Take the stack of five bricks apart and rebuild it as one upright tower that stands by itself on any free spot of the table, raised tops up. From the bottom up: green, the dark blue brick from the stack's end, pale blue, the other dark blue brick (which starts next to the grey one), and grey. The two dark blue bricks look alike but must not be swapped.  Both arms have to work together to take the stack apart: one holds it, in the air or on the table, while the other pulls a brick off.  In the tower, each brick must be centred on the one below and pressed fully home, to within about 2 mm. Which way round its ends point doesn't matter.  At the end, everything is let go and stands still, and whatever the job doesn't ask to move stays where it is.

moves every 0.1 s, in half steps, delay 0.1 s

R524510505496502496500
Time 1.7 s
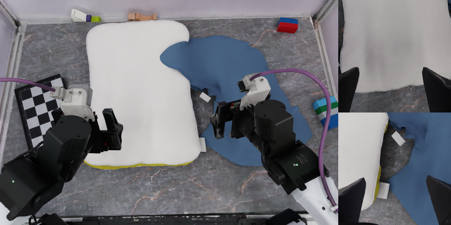C570 R529675310465556575594517531084 L455665302518563575598480494084

R549518509490502493500
R573528514485504487500
R582532515482502484500
R577530513481498482500
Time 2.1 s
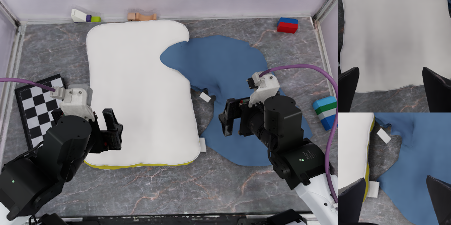C570 R538679312471561573596516525084 L455665302518563575598480494084

R576520514484494482500
R577512519487494482500
R576510520488492484500
R577512519486492485500
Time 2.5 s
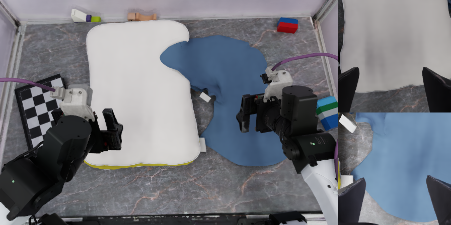C570 R552685314479572566597511520084 L455665302518563575598480494084

R577514519485492484500
R578512520487494482500
R578514520487494482500
R578514520487494482500
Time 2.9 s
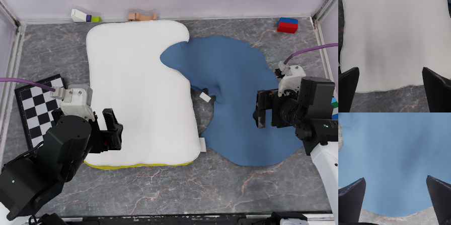C570 R565690316485579559598505518084 L455665302518563575598480494084

R581514520485494484500
R583514522485494484500
R585514522485496484500
R585516522485496481500
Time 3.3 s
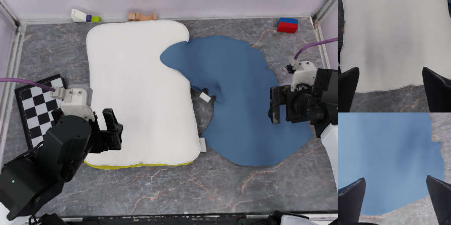C570 R578695318491585552599500516084 L455665302518563575598480494084

R587518520485496481500
R590518518484498480500
R593518518484500480500
R597518517482500478500
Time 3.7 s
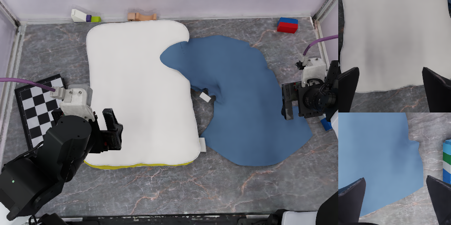C570 R590700321497590544599495516084 L455665302518563575598480494084

R596516518482500478500
R570508511487498482500
R563506510488498484500
R555504506489498485500
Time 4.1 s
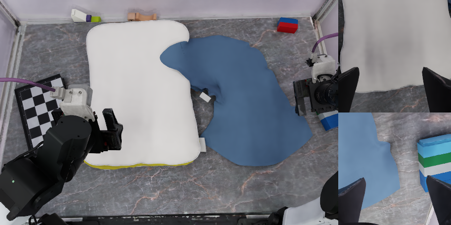C570 R602705323504593537598489516084 L455665302518563575598480494084

R558504509488500487500
R551504508489500488500
R544502503491500490500
R537498501492500491500
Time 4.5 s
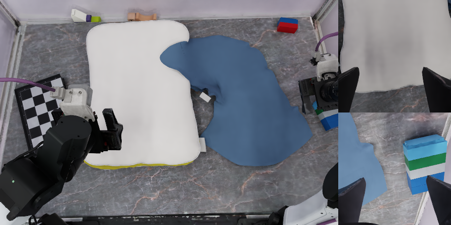C570 R609707325508594533598486516084 L455665302518563575598480494084

R535496503495500491500
R534496504495500491500
R532498503493500493500
R532498506493500493500
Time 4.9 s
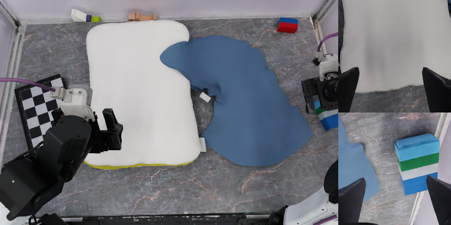C570 R612708325511595530597484516084 L455665302518563575598480494084

R532498506493500493500
R527496502495500494500
R520494501496500496500
R516490499
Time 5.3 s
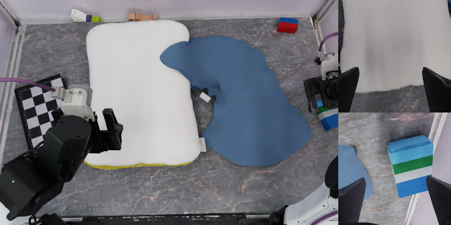C570 R615709326512595528597483516084 L455665302518563575598480494084

R513490499
R511490500
R511490500
R511492500
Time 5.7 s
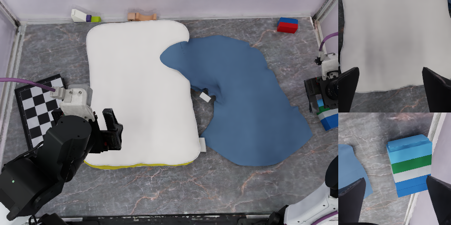C570 R616709326513595528597482517084 L455665302518563575598480494084

R507496499
R503502497
hold
hold
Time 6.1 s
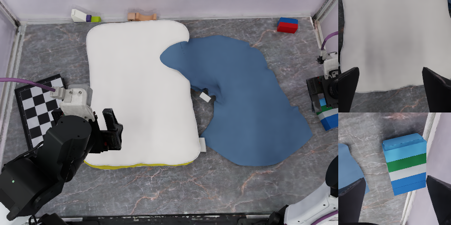C570 R617708325514595527597481517084 L455665302518563575598480494084

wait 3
R504502502499500499500
R508506500494500497500
R513510502490498498500
R514514501487498498500
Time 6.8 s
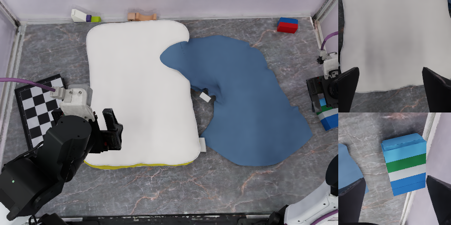C570 R618708326514595526597481517084 L455665302518563575598480494084

R514514498487496498500
R514514495486498497500
R514510492487498498500
R514510495487498498500
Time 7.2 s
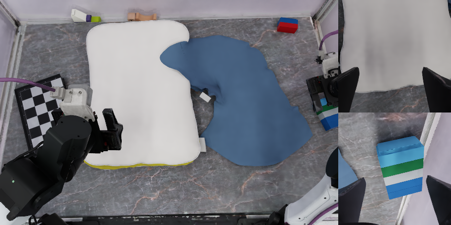C570 R620711326515597521596481519084 L455665302518563575598480494084

R513512493487498498500
R512514492487498498500
R510516491487498498500
R507512490490498498500
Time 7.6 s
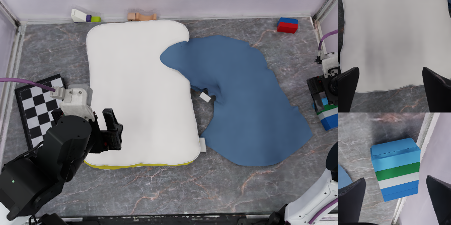C570 R622713327515597516596481521084 L455665302518563575598480494084

R506512492494500500500
R505514493
R503512494
R503518494
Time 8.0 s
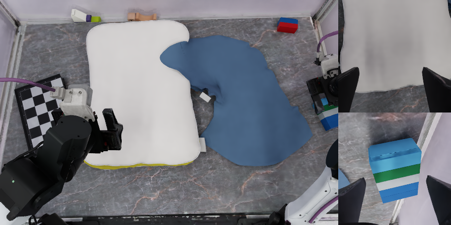C570 R623714326516598514596481522084 L455665302518563575598480494084

R502522496
R500524497
R502528496
R500532494
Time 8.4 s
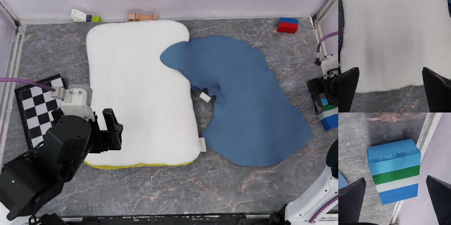C570 R623715326516598514596481522084 L455665302518563575598480494084

R499532493
R498528491
R498522491
R499518493
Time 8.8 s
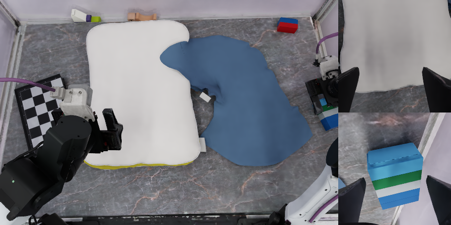C570 R623717326516598514596481522084 L455665302518563575598480494084

R499516493
R498516491
R498514491
R500508494
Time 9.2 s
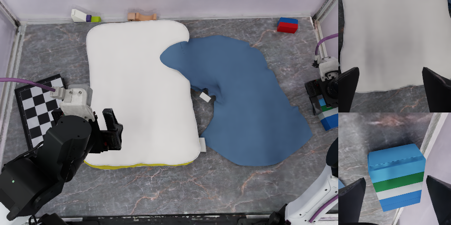C570 R623718326516598513596482522084 L455665302518563575598480494084

hold
hold
hold
hold
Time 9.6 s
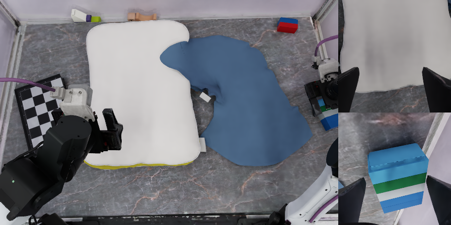C570 R623719325516598513596482522084 L455665302518563575598480494084

hold
R490498495497500503500
R481496491497502506500
R472494488495504510500
R464494482494506514500
R460492477492510518500
R456490478494512520500
R454486480496512522500
R455484484496512522500
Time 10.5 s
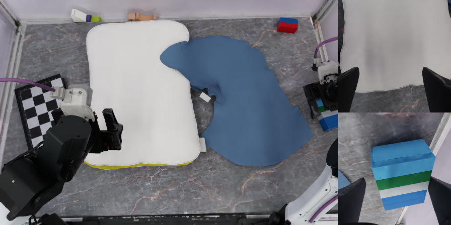C570 R621719323512599509597486520084 L455665302518563575598480494084

R459482488498510521500
R469482496513508520500
R479482503529506520500
R484484509543504520500
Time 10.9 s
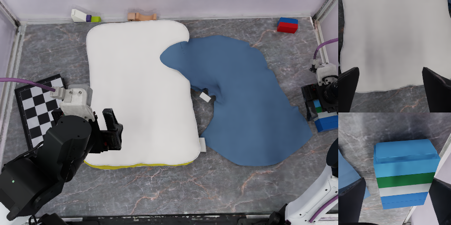C570 R617720321505600508598493518084 L455665302518563575598480494084

R492476515554502518500
R493472528560500515500
R493472537565496514500
R491472541566494513500
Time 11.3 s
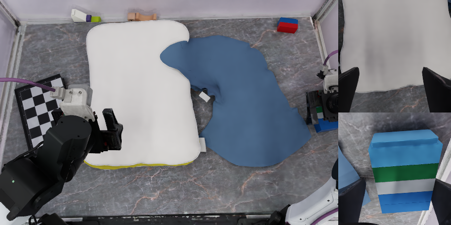C570 R616721318498597526599498512084 L455665302518563575598480494084

R491474544567492511500
R491474546565492511500
R491476549563490510500
R490478545549490509500
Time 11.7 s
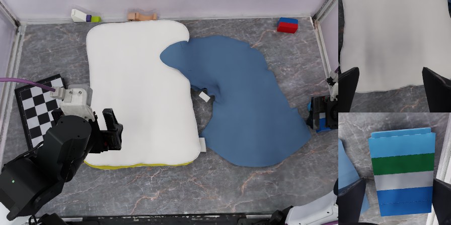C570 R616721319494587549599500511084 L455665302518563575598480494084

R487478536535490506500
R500500500500500500500
R500500500
R498492489494500500500
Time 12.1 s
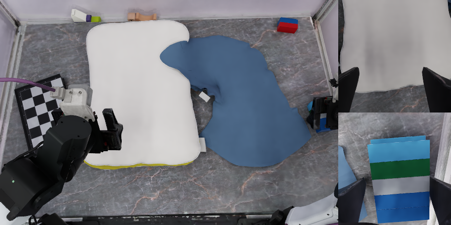C570 R617720321493583556599500512084 L455665302518563575598480494084

R498492489494500500500
R496488493499498501500
R492482497501496501500
R489480502506496503500
R488478505508494503500
R488476508508494503500
R485476514511492503500
R482474519514492506500
R482474519513492505500
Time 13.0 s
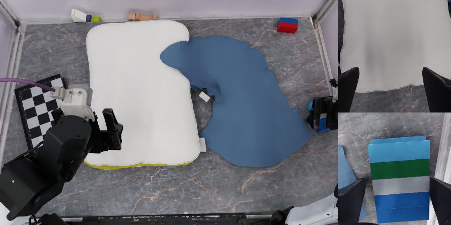C570 R617720321493582556599500512084 L455665302518563575598480494084

R484474521515492505500
R484476521514492503500
R484476521514492503500
R485476519514494503500
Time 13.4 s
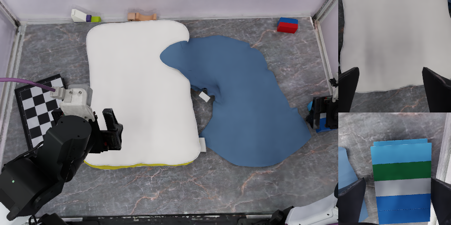C570 R616720322492581557599501513084 L455665302518563575598480494084

R485478516511494503500
R487478515511494503500
R487478515511494503500
R487478515511494503500
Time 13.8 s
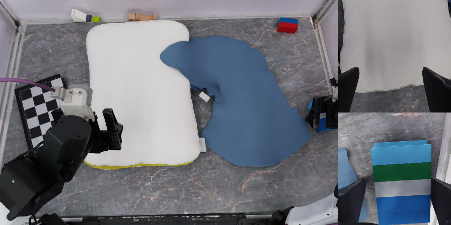C570 R616720322491581558599501514084 L455665302518563575598480494084

R488478514510494502500
R493480510508496500500
R495484507
R498488504
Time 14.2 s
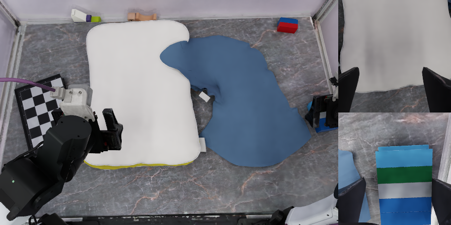C570 R615718324489579561599502515084 L455665302518563575598480494084

R500496503
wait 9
R500506503
R501510507
R501512510
R502514511
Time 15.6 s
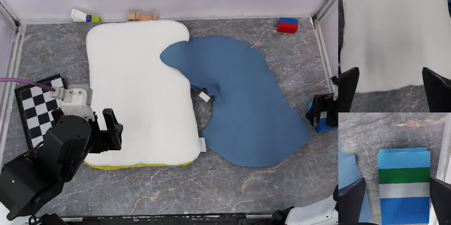C570 R615717324489577562599501516084 L455665302518563575598480494084

R504514510
R504514507
R504512507497502500460
R504508507497502500460
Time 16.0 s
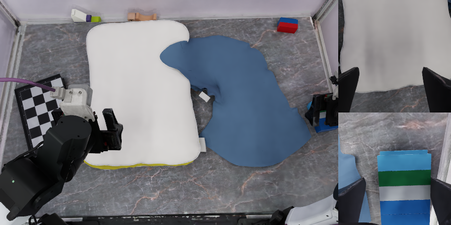C570 R615717325489577562599501516079 L455665302518563575598480494084

R504508507497502500460
R504508504497502500460
R503508503497502500460
R501508499496502501460
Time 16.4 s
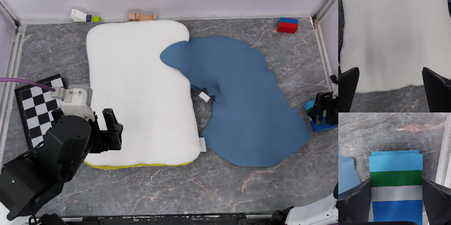C570 R615717326489577563599501517063 L455665302518563575598480494084

R496484498
R490460495
R472438485499498501490
R459416476503494503490
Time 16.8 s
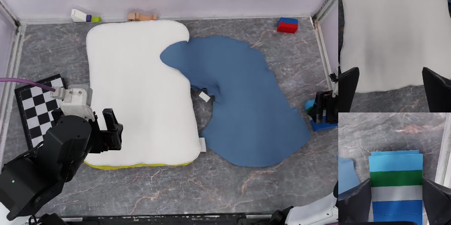C570 R615717326489579561599501517063 L455665302518563575598480494084

R457410474507494502490
R447402470511492500490
R435410462511488503490
R423422452508486506490
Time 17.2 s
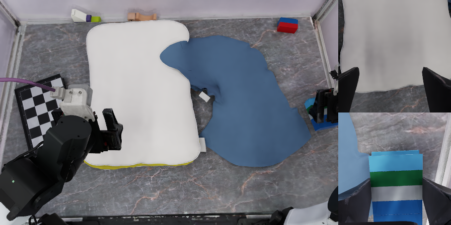C570 R611707324489578562598499519063 L455665302518563575598480494084

R412432446508482509490
R407436444509478510490
R403444442511472512490
R403448442514468512490
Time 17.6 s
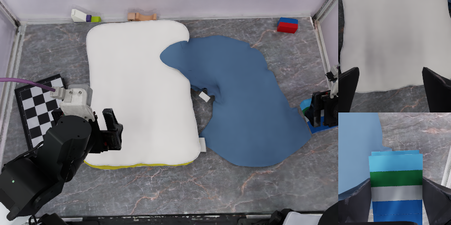C570 R601698319485576564597498525063 L455665302518563575598480494084

R400456442517462512490
R398460442518458511490
R396464443519456512490 L526500495495508491484
R393464443519454512490 L548498491489516480484
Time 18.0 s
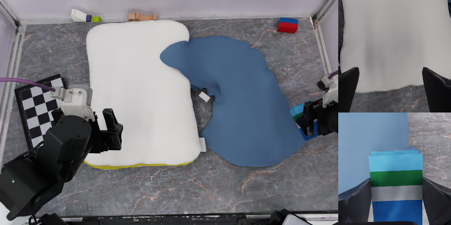C570 R590692312475571566593498538063 L455665302518563575598480493082

R395464442519454512490 L577496486486526470488
R395464442519454512490 L593492485483530461500
R395464442522454512490 L605482484483532455500
R393466441521454514490 L610474486482534451500
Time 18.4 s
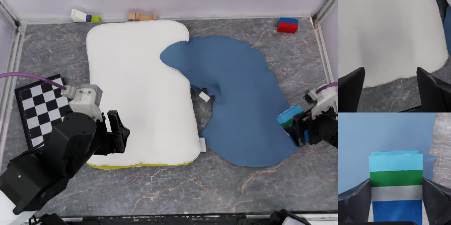C570 R579687306461565565584496554063 L463668299531568567594470486069

R394468438521454514490 L612470486484534450500
R395468439519454515490 L615464486485536448500
R396470438519454515490 L618460483487536447500
R396470438518454513490 L617460485485536446500
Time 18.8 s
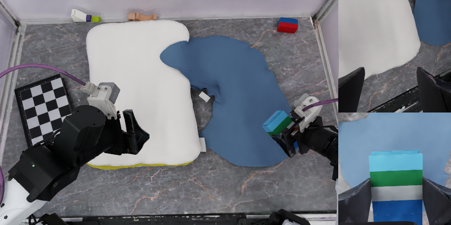C570 R567683300448559562572492568063 L477670297552567554585452478069

R396470435518456513490 L617460482484536447500
R398470434516456515490 L617462479484538447500
R402470435516456515490 L614466476482538448500
R405472435515458516490 L616466472484540447500
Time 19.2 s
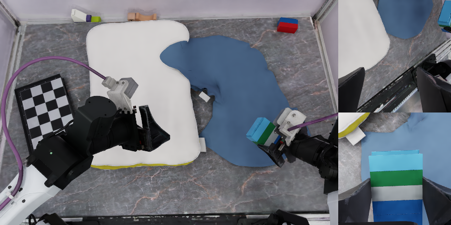C570 R554678293436553555558486580063 L493668295571558539570433473069

R405474435515458516490 L616468466482540448500
R409474434515458516490 L612472465484540450500
R434478452511470515490 L583472469487532460500
R445478461508476514490 L573478470493524469500
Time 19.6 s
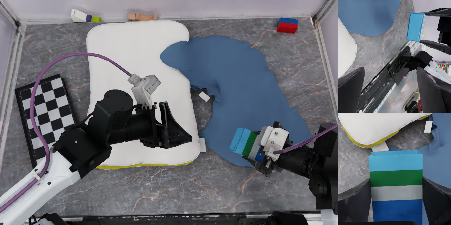C570 R542675285424548545540480589063 L508667293586546523551419471069

R455482468507480513490 L563482471497518476500
R453484467507480513490 L563488471498516480500
R463484472508484512490 L552498477498514486500
R475490479504490510490 L540502482499510490500
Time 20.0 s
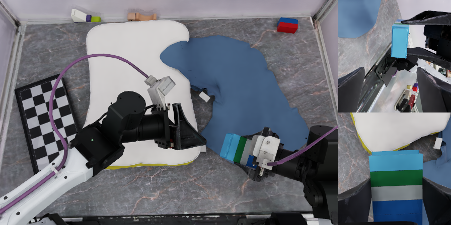C570 R536673282419544539532478592063 L517666290591538516541414471069

R486494485502494509490 L535500484500508492500
R491496490501496507490 L533498483500508492500
R492498488501496507490 L532500484502506493500
R492498488501496507490 L530502486500504494500
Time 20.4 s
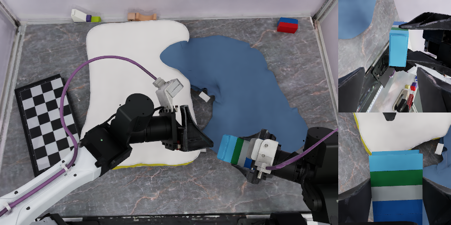C570 R534672281418543538531477592063 L521667289592536514539413471069

R492498488501496507490 L529502487503504494500
R493498490501496507490 L529502490502502496500
R495496491500496506490 L523500492
R496496496 L517498495
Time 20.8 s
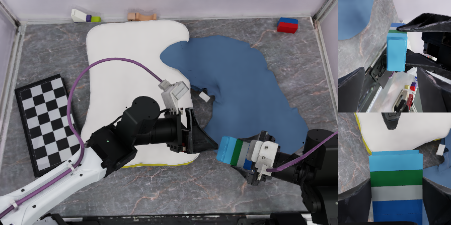C570 R534672280417542537530477593063 L524668288592536513538412471069

L514494495503502494500
L513492493503502494500
L512492495503502494500
L507496496
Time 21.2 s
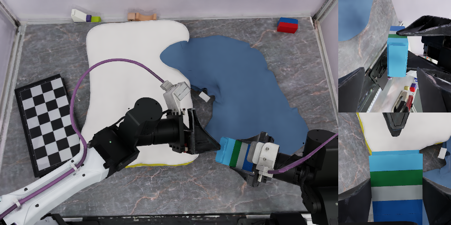C570 R533671279416540536529477593063 L525668287593535513537412470069

hold
hold
L499504499
L499506499
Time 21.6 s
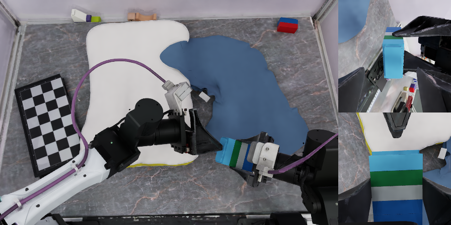C570 R533671279416540536529477593063 L526667287593533513535412469069

L499506499
L499506499
L499504499
hold
hold
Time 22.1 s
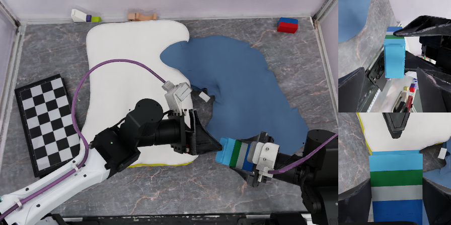C570 R533671279416540536529477593063 L526668287593533513536412469069

hold
L512504495
L523508490
L529510487
L524506491
L520498501
L518494505
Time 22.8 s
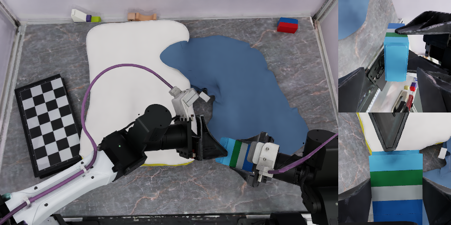C570 R533671279416540536529478593063 L529671284593535511537412470069

L520494504
L521494502
L521492502
L520486504
